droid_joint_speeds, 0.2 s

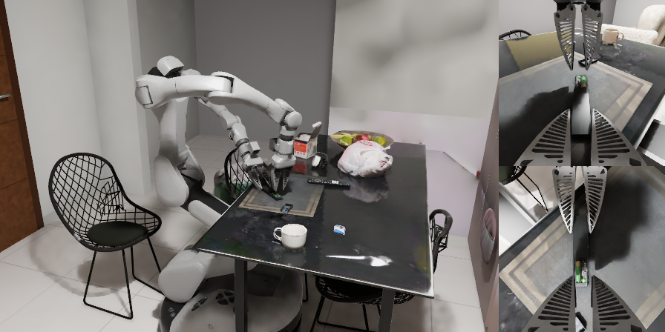R joints 19 -7 -125 -75 38 -3 61, 465 66 60, -14 13 -98, 66 75 0, 28. L joints 141 66 -13 -137 -44 17 -3, 375 139 20, 61 -55 -57, -67 -75 0, 35. Camera 962 -1668 813, -32 88 -34, 94 34 0

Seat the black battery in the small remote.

[-0.01, 0.00, 0.01, 0.01, -0.01, 0.00, 0.01, 0.75, 0.00, 0.00, 0.00, 0.00, 0.00, 0.00, 0.00, 0.76]
